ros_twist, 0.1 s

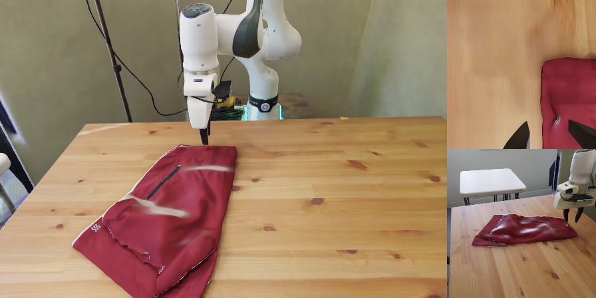R 388 -221 38, 0 0 -100, 99 -11 0, 50. Camera 1100 -178 488, -82 0 -57, 3 100 -4

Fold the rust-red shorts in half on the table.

twist: {linear: {x: 0.004, y: -0.004, z: -0.024}, angular: {x: 0.00, y: 0.00, z: 0.00}}
gripper: {position: 0.050}
